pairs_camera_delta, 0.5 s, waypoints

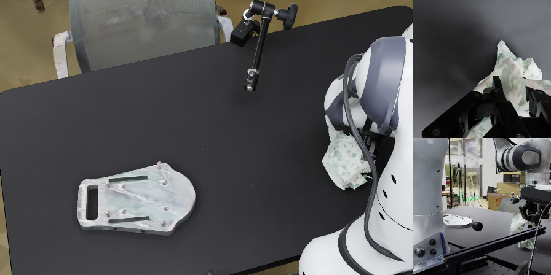R 377 39 1371, -2 58 81, -32 77 -56, 27. Camera 1251, 0 -57 -82

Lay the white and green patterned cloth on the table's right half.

position x=+4 y=-2 z=+14 rotation rx=+0.7 ry=+0.5 rz=-0.5 grip=-27
